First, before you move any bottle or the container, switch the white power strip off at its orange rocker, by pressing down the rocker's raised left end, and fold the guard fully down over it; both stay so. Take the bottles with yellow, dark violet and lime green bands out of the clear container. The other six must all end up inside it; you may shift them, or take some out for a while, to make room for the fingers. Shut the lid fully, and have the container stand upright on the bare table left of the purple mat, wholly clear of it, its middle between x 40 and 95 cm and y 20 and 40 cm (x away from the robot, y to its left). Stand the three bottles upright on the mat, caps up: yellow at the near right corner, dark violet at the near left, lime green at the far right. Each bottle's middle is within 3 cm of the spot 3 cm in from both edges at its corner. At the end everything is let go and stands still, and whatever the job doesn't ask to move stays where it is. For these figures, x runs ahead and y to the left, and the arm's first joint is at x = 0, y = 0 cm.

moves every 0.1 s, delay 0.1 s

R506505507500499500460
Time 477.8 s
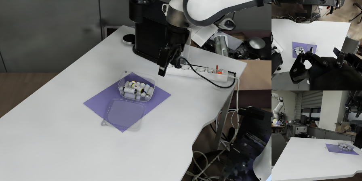C541 R526655449484598491449484415088e635560394

R512509515501499499460
R520515525501498499460
R526519534502496499460
R529521539502496499460
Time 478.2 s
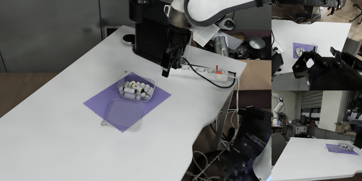C541 R531659455486599491450485415053e635560395

R522516530502496500460
R521516529502496500460
R522517530503496499462
R526520535503496499472
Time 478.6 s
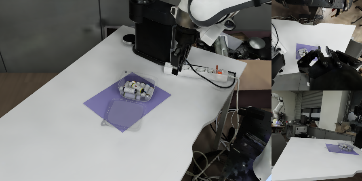C541 R537663462487599491452485413020e634560396

R520515528503496499481
R522516529502496499490
R523517531503496499500
R527520536503495499500
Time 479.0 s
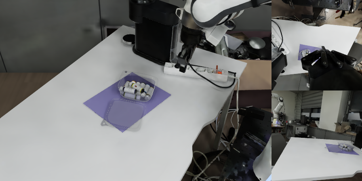C541 R543668469488599492454487412000e632559398

R521516529502496499500
R522517530502496499500
R523517532503496499500
R526519536503495499500
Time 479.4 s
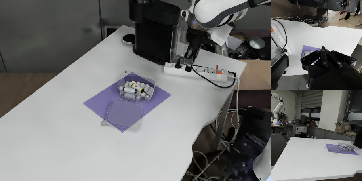C541 R551674478490599492457489411000e630559401

R521515529502496499500
R522516530502496499500
R523517533503496499500
R526518539503495498500
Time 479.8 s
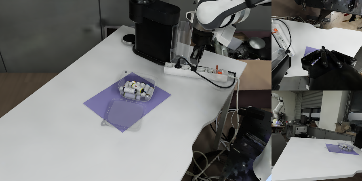C541 R558679486490599493459489409000e627559404

R521514532503496498500
R522515534503496498500
R522516536503496498500
R527518540503495498500
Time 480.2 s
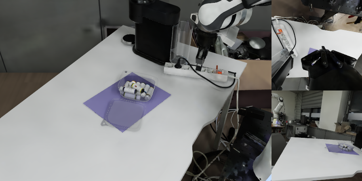C541 R563683492491599494461491408000e624559408

R521514533502496498500
R522515534502496498500
R522516536502496498500
R525518540502496499500
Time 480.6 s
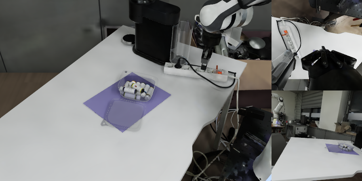C541 R572689501494600495464493407000e618559414

R519514532502497499500
R520516533502497499500
R520517535502496500500
R523519539502496500500
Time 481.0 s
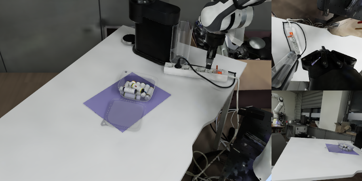C541 R577693508496600496466495406000e614560419

R519514533501497500500
R520516534501497499500
R521517537502496499500
R524519541502496499500
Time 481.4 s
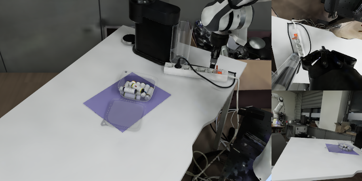C541 R584698516497600496469495405000e609563425

R520515533502497499500
R521516534502497499500
R522517536502497499500
R525519540502496500500
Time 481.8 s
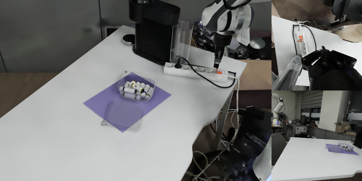C541 R591703523498600497471497404000e604566432

R519515534502497500500
R520517535502497500500
R519518537502496500500
R521520540503496500500
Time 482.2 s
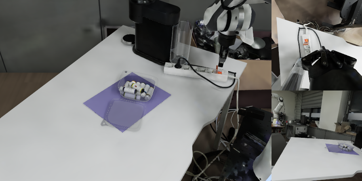C541 R599708533500600498474498403000e600571440

R516516533502497500500
R513520532502497500500
R508522531502497500500
R506523531502497501500
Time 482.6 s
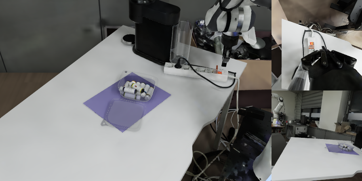C541 R604713539501600498476499403000e599575446

R506522529
R505519526
R503513521
R500510518
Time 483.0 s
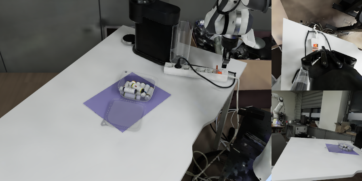C541 R606719544502600498477499403000e597580452

R498508516
R497508515
R497508515
R498509514
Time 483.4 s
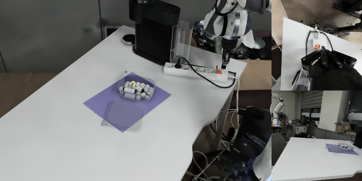C541 R606722546502600498477499403000e597583455

R498509514
R498508513
R498505512
R498502511
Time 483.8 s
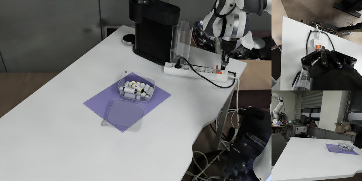C541 R606724547502600498477499403000e596584457

R498500510
R498499509
R498500507
R499500504
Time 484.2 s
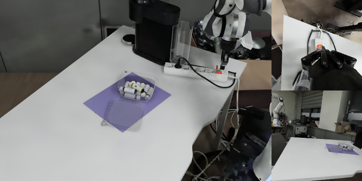C541 R606724549500600500478500403000e597585457

R499501502
hold
hold
hold
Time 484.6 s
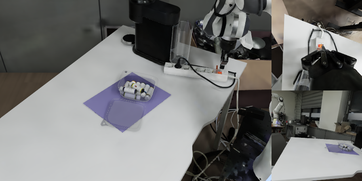C541 R606724550500600500478500402000e597586458

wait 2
R500508500
R500515500
R500515500
R500518500
R500517501
R500516502
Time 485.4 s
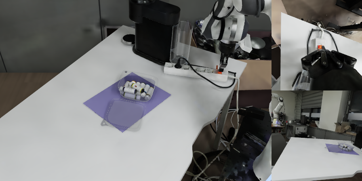C541 R606729549500600500478500403000e596588460

R500511502
R500509502
R500508501
R500509501
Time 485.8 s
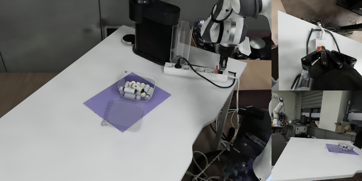C541 R606732549500600500478500403000e596590461

R500508501
R500511501
R500514501
R500514501
R500513501
R500513500
R500513500
R500513500
R500513500
R500513500
R500513500
R500513500
R500513500
R500513500
R500513500
R500513500
R502503501
R503493501
R505477500
R508460500
R499452500
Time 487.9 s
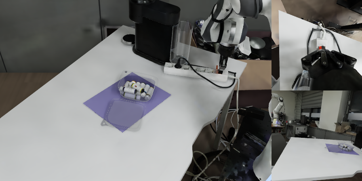C541 R606730551499600502477501403000e597589461

R490449499
R475463498
R466478498497501498500
R467497498497501497500
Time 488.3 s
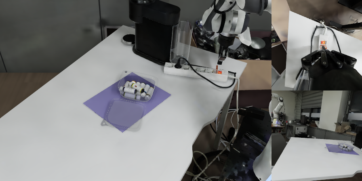C541 R599719555497600503479502402000e596585457

R472510499497501496500
R484522498496502496500
R495530499497502496500
R508527498497502497500
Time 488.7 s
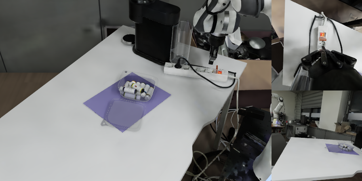C541 R593724554499600501480501402000e594588458

R515521498498502497500
R520510498
R523501497
R521497497
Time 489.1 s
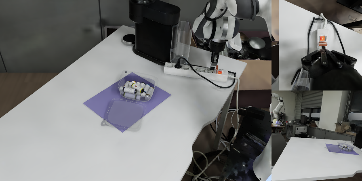C541 R597729554500600500478500402000e593590461

R520497495
R514497494
R512500492
R509501491
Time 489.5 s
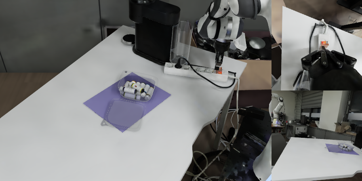C541 R603729554500600500477500403000e595591462

R507502491
R505504492
R503506493
R502505494
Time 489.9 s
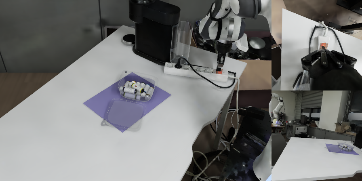C541 R604730553501600500478500403000e596591462

R502506494
R501506495
R501505495
R501505495
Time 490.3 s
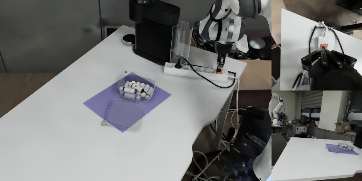C541 R604731553501600500478500402000e596590461

R501505495
R501505495
R501505495
R501505495
R501505495
R501505495
R501505495
R501505495
R501505495
R501505495
R501505495
R501494492
R501484489
R495464481500503501500
R489444474499506502500
R476444469498513503540
R465451465496519504540
R470467466495517502540
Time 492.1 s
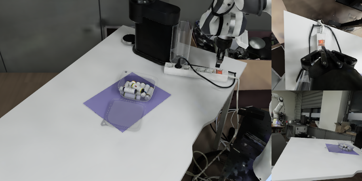C541 R598719551497600501469500405012e596584456

R469478467495519502538
R468483468494521502529
R476486473495518502520
R472484474495520503511
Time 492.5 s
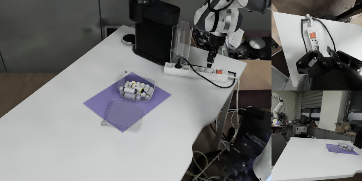C541 R587716545494600500454497411048e595580451

R468483473494522504500
R475483475495519504500
R470483474495520504500
R467484472494523504500
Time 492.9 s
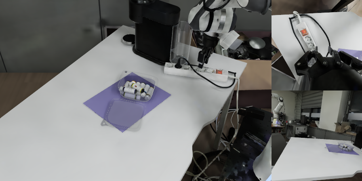C541 R576714541489599499437492423050e593578447

R475486475495518503500
R471488473494519504500
R468489472494522505500
R463491470494526505500
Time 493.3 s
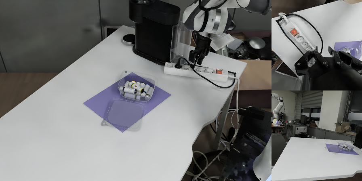C541 R568713538485599499425488435050e591577445

R459492469494527505500
R458495469495528505500
R458498470496528505500
R461501470496528505500
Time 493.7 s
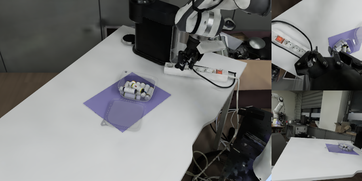C541 R555713531479598499412480457050e588576442

R462503471496528505500
R463505472495529506500
R463506473495529506500
R464507474495528505500
